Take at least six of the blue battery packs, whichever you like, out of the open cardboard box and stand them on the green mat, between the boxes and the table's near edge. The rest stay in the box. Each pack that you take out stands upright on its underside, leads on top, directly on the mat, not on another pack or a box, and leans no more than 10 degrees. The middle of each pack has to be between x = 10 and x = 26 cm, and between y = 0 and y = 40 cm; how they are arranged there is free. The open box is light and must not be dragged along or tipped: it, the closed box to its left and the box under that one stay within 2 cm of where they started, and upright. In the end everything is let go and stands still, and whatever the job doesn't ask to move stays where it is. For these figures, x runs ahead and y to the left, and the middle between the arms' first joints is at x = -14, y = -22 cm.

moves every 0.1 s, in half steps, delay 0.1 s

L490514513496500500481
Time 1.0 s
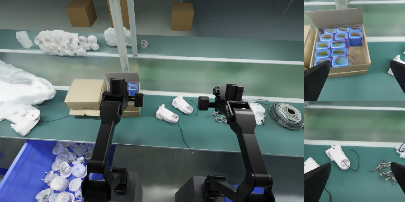C552 R579645367501561579600499499087 L470647373503563578600502495087

L481528524494500499481
L464558548465496500494
L452580564439494500508
L453588558431492498500
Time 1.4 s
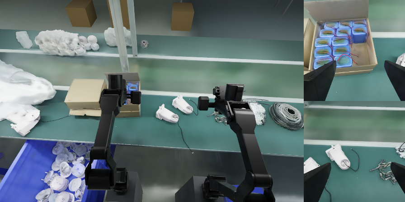C552 R579645367501561579600499499087 L464658381501579561600500498068

L461582550439492500500
L473568536458496501500
L480556526473498501500
L488538517489498500500
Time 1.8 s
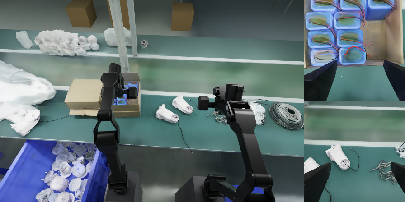C552 R579645367501561579600499499087 L458673388500595533600499501067

L493524510
L496510505
hold
hold
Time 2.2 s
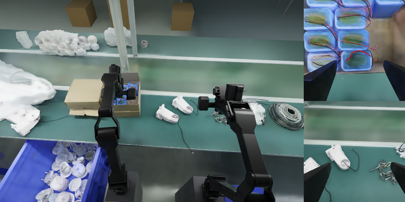C552 R579645367501561579600499499087 L457676390500595531600499502067

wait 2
L500512504499498502500
L499524508499496502500
L500530504
L498524499
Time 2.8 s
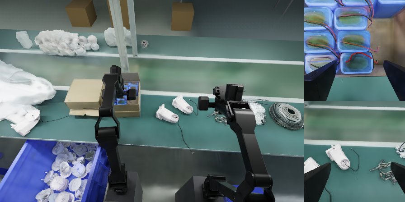C552 R579645367501561579600499499087 L457680390499595531600500503067

L501520498
L502514501
L511508500
L522504501
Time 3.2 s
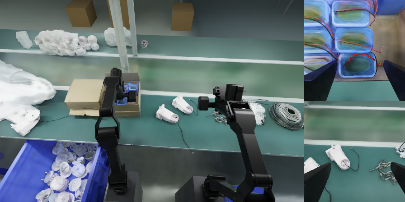C552 R579645367501561579600499499087 L458682390499595531600500503067

L516508498
L510514498
L504512500499500497466
L507510499499502497466
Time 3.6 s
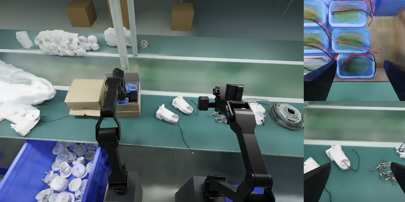C552 R579645367501561579600499499087 L457682390496594533600503505056

L514506497498504495479
L512510497497502497485
L512510498497502497485
L514506497498504495500
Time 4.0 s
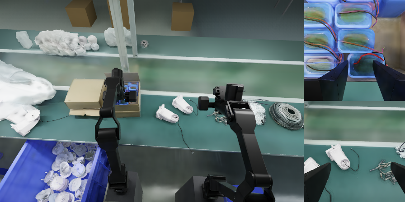C552 R579645367501561579600499499087 L455682390495595532600503507029

L500500500500500500505
L500500500500500500500
L497504501
L504494500
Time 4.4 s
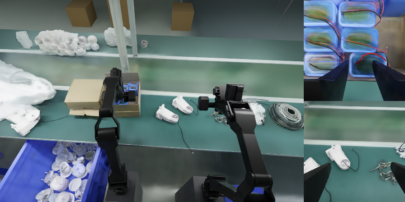C552 R579645367501561579600499499087 L456682390496595532600502506034

L503492499
L501496498
hold
hold
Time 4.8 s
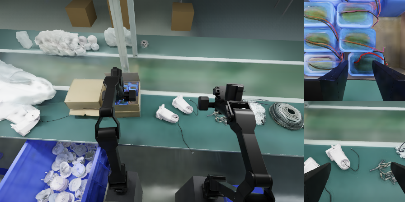C552 R579645367501561579600499499087 L456681390496595531600502506034

L502486501501500498536
L504474500499502497536
L513476501499502497522
L516488503
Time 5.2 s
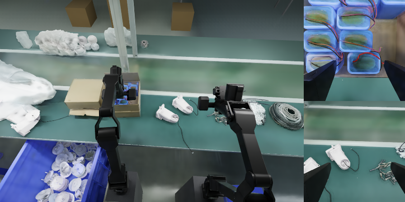C552 R579645367501561579600499499087 L457677390498595531600501505072

L511498500
L504500502
hold
hold
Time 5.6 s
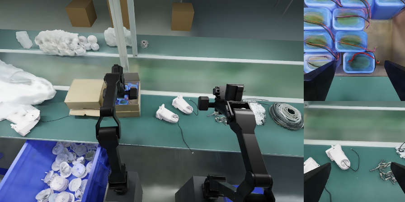C552 R579645367501561579600499499087 L458677391498595531600500505070

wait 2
L503512499499500497500
L508524497499498497500
L508528497
L503524499
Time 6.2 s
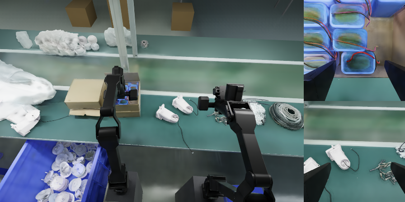C552 R579645367501561579600499499087 L460681390499595530600499506070

L500516500
L500512500
L504506500
L504504500
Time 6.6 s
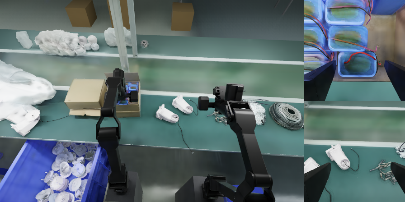C552 R579645367501561579600499499087 L460683390499595530600499506070

L504506500
L502512501
L502510501500500500464
L502506501500500500464
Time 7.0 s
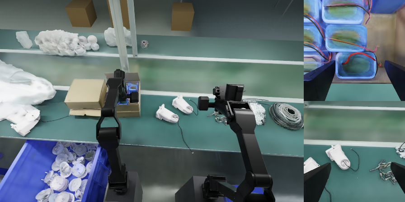C552 R579645367501561579600499499087 L459685390498595531600500506057

L503502499500500500478
L501502498501500498482
L503502499501500498482
L503502499498500499482
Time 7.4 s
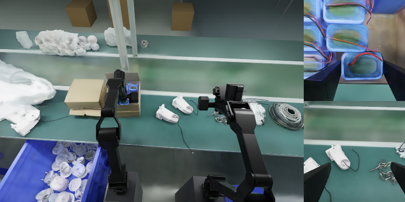C552 R579645367501561579600499499087 L460685390498595531600499507053

hold
hold
hold
hold
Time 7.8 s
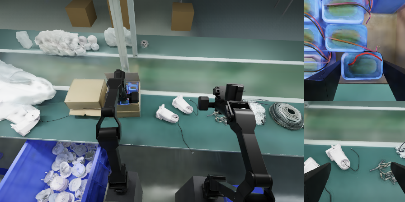C552 R579645367501561579600499499087 L460685390499595531600499506053

L500482500
L500462500
L500426500504500500490
L498400499506500501490
L498402499506500501490
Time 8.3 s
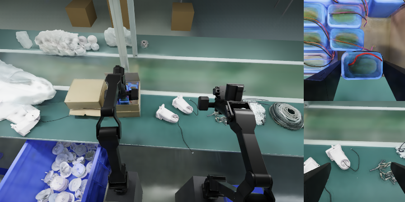C552 R579645367501561579600499499087 L460673390499595531600499506053

L497416497506500501490
L482440486
L464456471
L432474442
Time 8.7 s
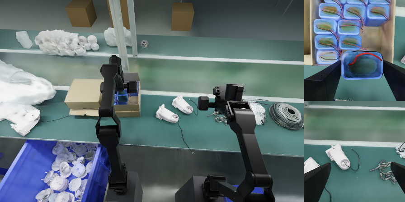C552 R579645367501561579600499499087 L457661388499594533600499506053

L412484422
L399498412502504501490
L397506411502508501490
L402526414502510501490
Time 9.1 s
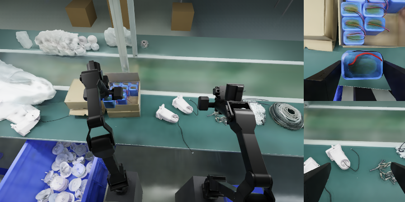C552 R579645367501561579600499499087 L438660371501594534600497504053

L407542418499510502490
L419572430496510500490
L430588441495508502490
L452608460496506500490
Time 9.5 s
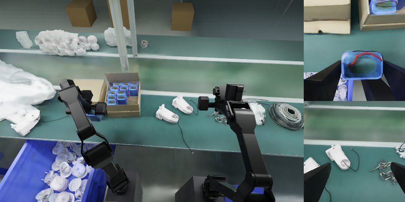C552 R579645367501561579600499499087 L422673356504595532600496497053

L466612472
L482602486
L489590491
L494572498
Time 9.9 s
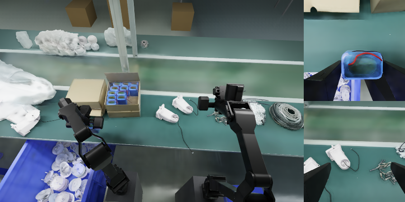C552 R579645367501561579600499499087 L418694351505595531600496496053

L498558499
L497534501
L497522501
L497512501501500503517
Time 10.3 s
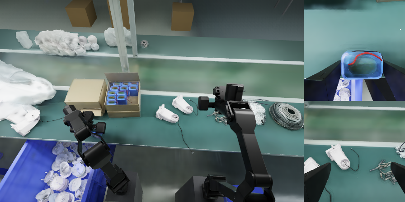C552 R579645367501561579600499499087 L418703351505595531600496496053

L497508501501500503517
L499502502502500501515
hold
hold
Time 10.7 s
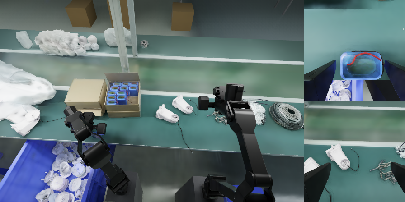C552 R579645367501561579600499499087 L418704351504595532600497496069

hold
hold
L499482502
L500464504
L505424509
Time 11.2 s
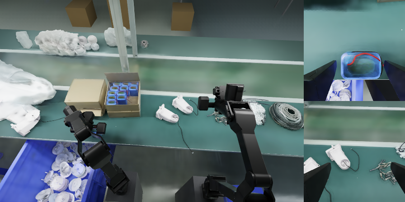C552 R579645367501561579600499499087 L418701351504595532600497496069

L509396515
L521384531500496500500
L530388546500494500500
L547412568498490499500
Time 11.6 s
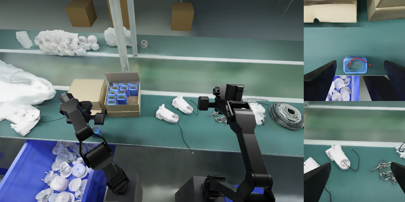C552 R579645367501561579600499499087 L422679358503595532600497498069

L557434584498488499500
L564468593500488500500
L564490593500490500500
L557508584
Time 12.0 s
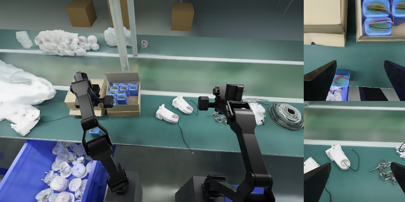C552 R579645367501561579600499499087 L434671376501595532600498505069

L547514573
L532524551
L524526539
L513524521
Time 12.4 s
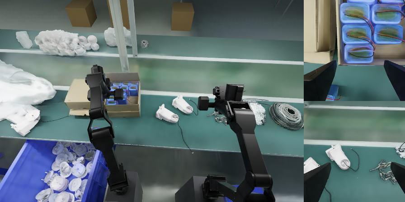C552 R579645367501561579600499499087 L441675387500595531600498505069

L506520511
L501510503
hold
hold
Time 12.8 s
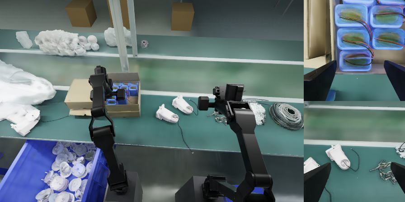C552 R579645367501561579600499499087 L442678389500595531600498506069

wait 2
L497510503
L498518506499500502500
L498522506
L497520501
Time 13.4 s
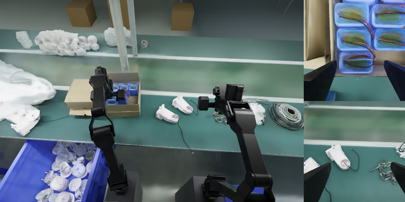C552 R579645367501561579600499499087 L442680389499595531600499506069

L500516500
L502514501
L510506502
L519502502
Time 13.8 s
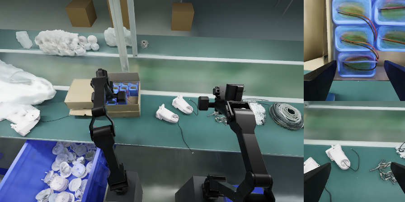C552 R579645367501561579600499499087 L442683389499595530600499506069

L517508501
L511516500
L502512501500500500465
L502504501500500500465
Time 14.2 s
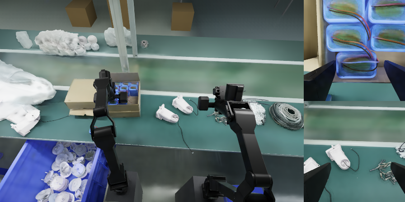C552 R579645367501561579600499499087 L444685389498595531600500506056

L502502501500500500478
L500500500500500500482
L501502498500500500482
L502502501501500498482
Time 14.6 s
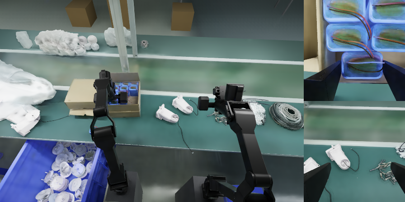C552 R579645367501561579600499499087 L444685389498595531600500506053

hold
hold
L500482500
L500462500
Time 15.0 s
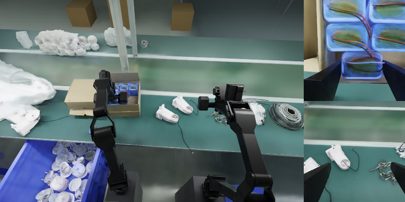C552 R579645367501561579600499499087 L444685389499595530600499506053

L500428500504500500490
L499404497508500501490
L499404497513500501490
L498416495513500501490
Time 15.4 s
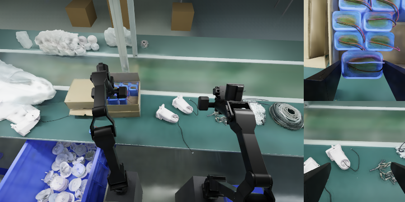C552 R579645367501561579600499499087 L445669389499594534600499506053

L496438479506500501490
L493452462
L486478422
L481492389502504501490
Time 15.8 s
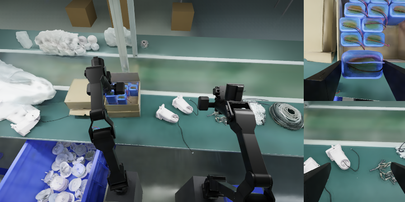C552 R579645367501561579600499499087 L443659381499593536600499506053

L478526379502508501490
L480546385500510500490
L485580409492510499490
L488600432487510501490
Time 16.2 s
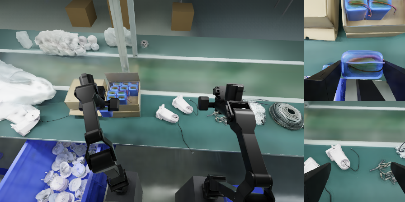C552 R579645367501561579600499499087 L440667358502594535600498500053

L493612456491506500490
L494614469
L495602482
L498590490
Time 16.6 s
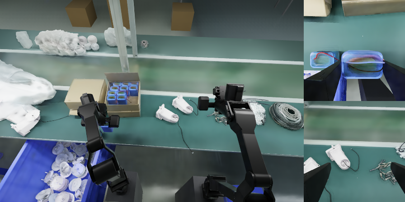C552 R579645367501561579600499499087 L439690350503595530600498498053

L499568497
L500556500
L499536502
L499522502
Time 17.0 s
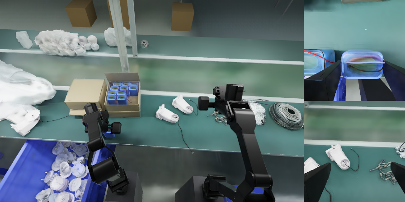C552 R579645367501561579600499499087 L439702350502595531600498498053

L497512501502502501517
L497508501502502501517
L500504500500500500515
hold
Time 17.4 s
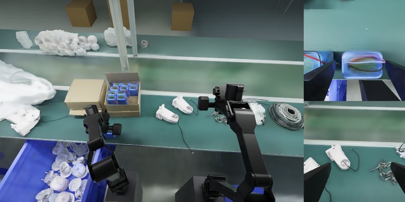C552 R579645367501561579600499499087 L439703350503595532600498496070

hold
hold
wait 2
L499480502
L502460505
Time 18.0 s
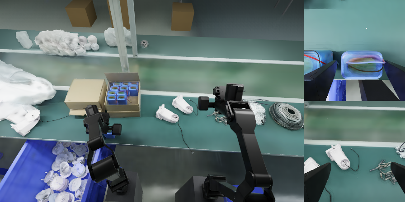C552 R579645367501561579600499499087 L439703350503595531600498497069

L504416515
L507386523
L515376546
L522386564502496501500
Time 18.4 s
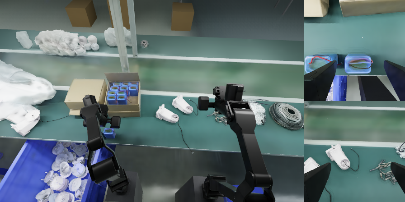C552 R579645367501561579600499499087 L440683356503595531600498497069

L533416591500494500500
L539440611500492500500
L543472621500494500500
L543488621500494500500
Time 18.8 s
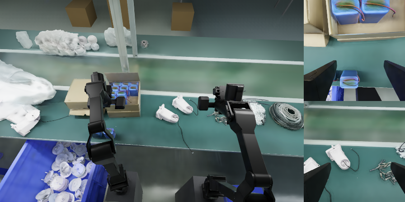C552 R579645367501561579600499499087 L448670377501595532600499501069

L536506607
L532512592
L523522567
L518528549
